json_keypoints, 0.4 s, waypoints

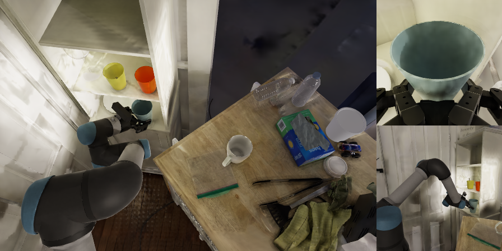R 747 118 5, 58 -58 -57, -71 -71 0, 70. Camera 196 -82 997, 45 0 -89, 0 -100 0
{"arm": {"points": [677.4, 187.7, 73.9, 778.7, 149.8, 5.4, 715.4, 86.3, 5.5]}}

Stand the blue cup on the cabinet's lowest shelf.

{"arm": {"points": [679.6, 185.4, 65.6, 766.7, 133.1, -2.8, 731.6, 98.0, -2.7]}}
